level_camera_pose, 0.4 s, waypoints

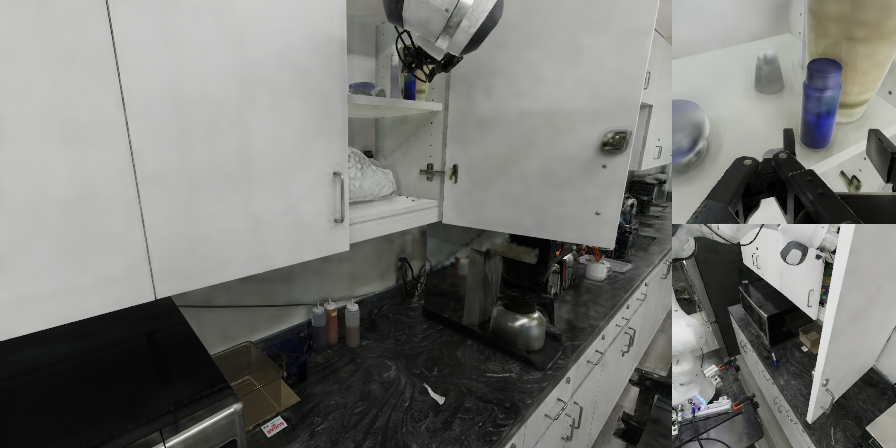R 211 -167 877, -13 38 92, 99 0 15, 57. Camera 685, -1 23 97, 100 2 0
R553458469487538592599500515057

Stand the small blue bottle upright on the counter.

R550461484488537592599500513056
